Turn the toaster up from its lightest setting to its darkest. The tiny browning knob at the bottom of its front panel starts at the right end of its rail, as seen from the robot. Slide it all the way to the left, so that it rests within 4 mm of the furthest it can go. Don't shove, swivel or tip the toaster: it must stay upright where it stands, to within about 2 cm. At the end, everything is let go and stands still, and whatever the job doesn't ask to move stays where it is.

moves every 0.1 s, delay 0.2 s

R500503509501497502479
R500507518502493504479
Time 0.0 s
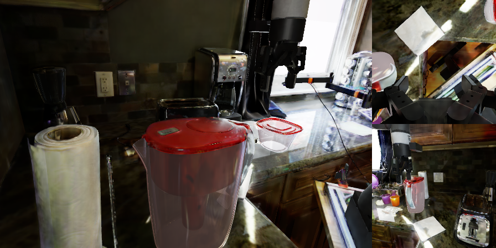C522 R559531388503600498588499547085

R499513534503487507460
R499518544503484509473
R499522554504480511460
R499524557505479512472
R498526559505477512460
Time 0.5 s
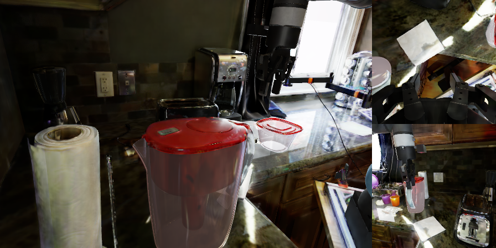C522 R558537404491600502577506564041

R498527559505478512474
R498528558504477512480
R498528558504478513494
R497528557504478513500
R496529557505478513500
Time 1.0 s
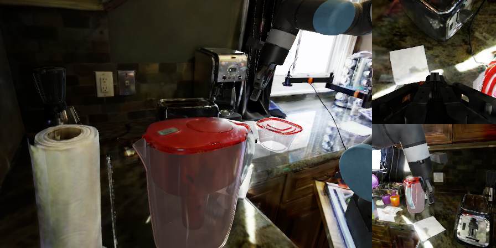C522 R556547431470595504547511588001

R495530556505478512500
R494530556505477512499
R493531555504478512499
R492532554505477513499
R490534549504479512499
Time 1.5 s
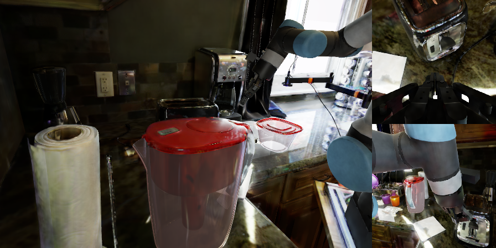C522 R554560458451587497510509599001

R488534544504480512499
R486532532503484509499
R485529523503486508499
R488522510502491505499
R491516503501494504499
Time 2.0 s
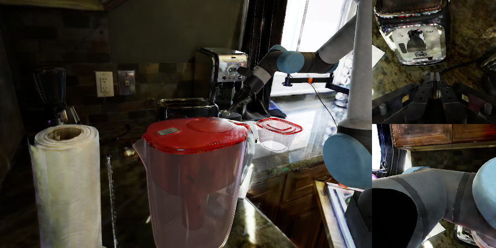C522 R549573475440579487482502598001

R495508499500497502499
R497505498
R499502499
R500502498
R500502498
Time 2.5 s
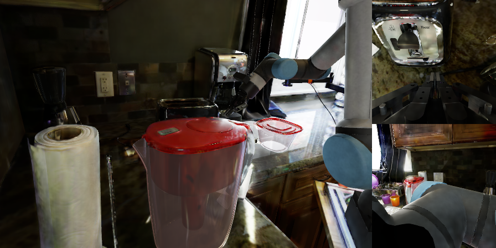C522 R546578477438577484474499597001

R500502498
R500502498
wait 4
R496504499
R491508498
R484515497
R480520496
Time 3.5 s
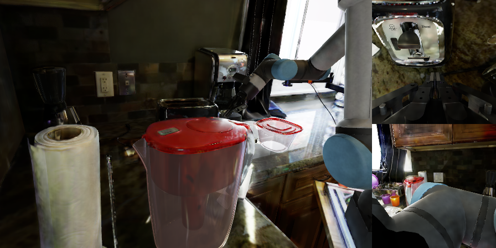C522 R545579477438576483474500597001

R478522495
R479522495
R483518496
R486515496
R491510497
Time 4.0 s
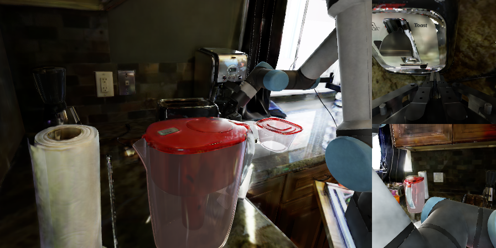C522 R535589475438576483474500597001

R493508497
R496505496
R498504495
R500502492
R502500491
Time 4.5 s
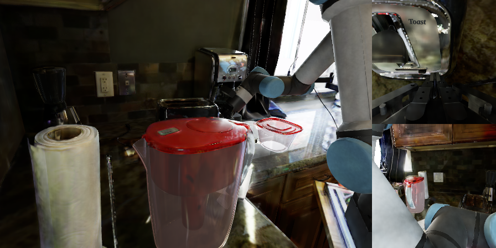C522 R533592473438576483474500597001

R503499489
R503498489
R503498488
R504497488
R504497488
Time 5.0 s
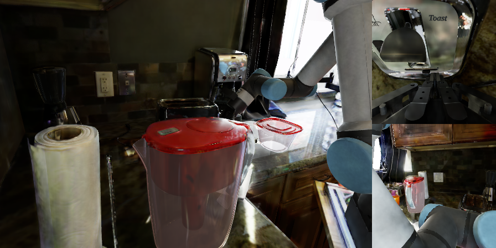C522 R534593469438576483474501597001

R504497488
R503497490
R503497491
R502497494
R502497496
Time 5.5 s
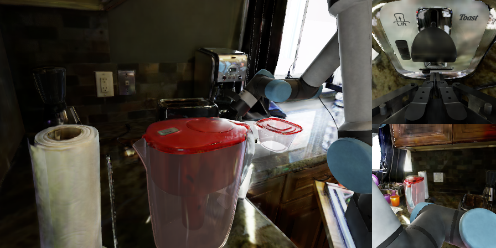C522 R535593462438576483474501597001

R501497499
R501497500
R501497501
R501497501
R500498500
hold
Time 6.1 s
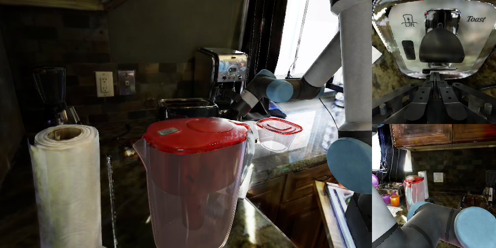C522 R536592461438576483474500597001

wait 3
R505497503
R510494507
R517483508500500500540
R520474507500500500540
R519466505501500500540
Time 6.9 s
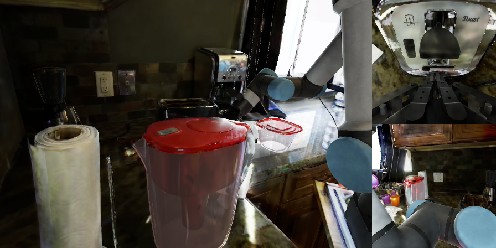C522 R538591462438576483474500597002

R516465505501500500540
R512468504501500500540
R510472505500500500540
R506481504500500500536
R504487504500500500524
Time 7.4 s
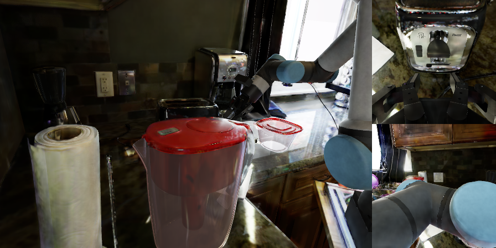C522 R545577464438576483474500597055

R501494502500500500513
R501496502
R500499502
R500499502
R500499502
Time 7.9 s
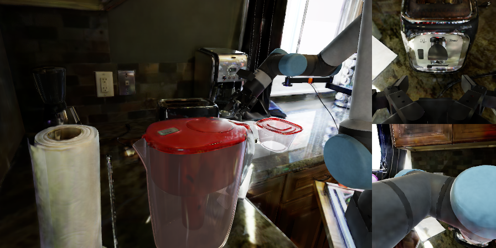C522 R546573464438576483474501597085

hold
hold
hold
hold
hold
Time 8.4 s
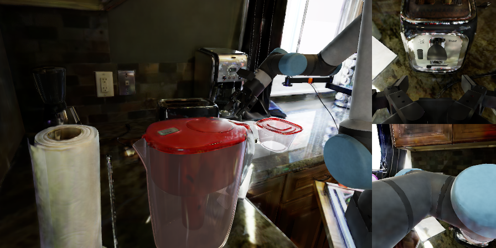C522 R546572464438576483474500597085

hold
hold
hold
hold
hold
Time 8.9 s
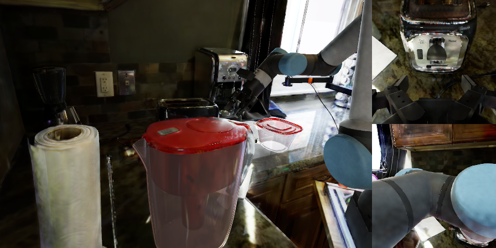C522 R546572465438576483474500597085

hold
hold
hold
hold
hold
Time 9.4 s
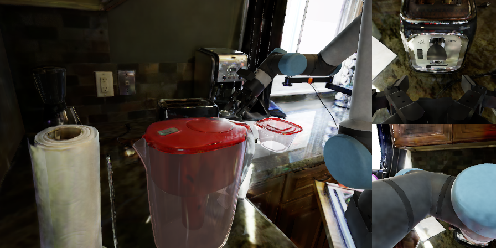C522 R546572465438576483474500597085

done
